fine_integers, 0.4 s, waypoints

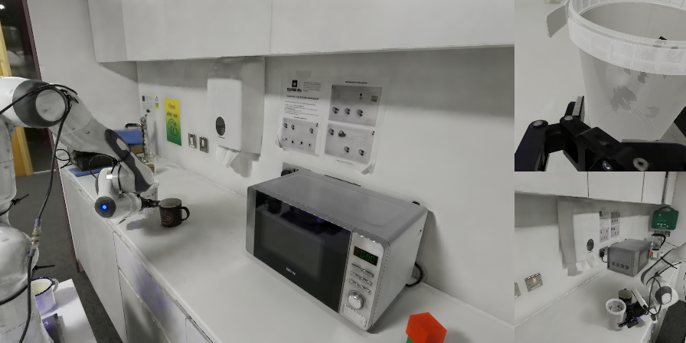R 487 362 41, 65 67 -37, 72 -70 0, 87. Camera 74 -784 571, 65 70 -31, 74 -67 4
48680,36191,4088,-21145,-8926,-14257,8715

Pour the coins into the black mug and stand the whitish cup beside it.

44501,32746,7126,-21134,-8915,-14253,8758
